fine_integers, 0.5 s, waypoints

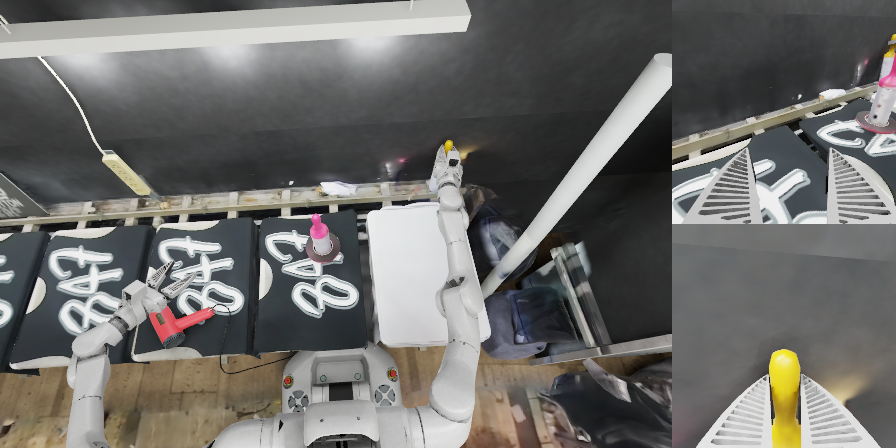R 913 -485 230, 92 -26 -29, -25 -97 6, 30. L 492 517 205, 78 -46 -42, -51 -86 0, 85. Camera 77 -8 1316, 44 -1 -90, -7 -100 -2
91254,-48485,23029,23609,-2554,17411,3024,49232,51668,20506,23472,-6369,14965,8536

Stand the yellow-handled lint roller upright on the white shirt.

87678,-48198,30276,23478,-2663,17488,0,49235,51665,20520,23470,-6341,14954,8584
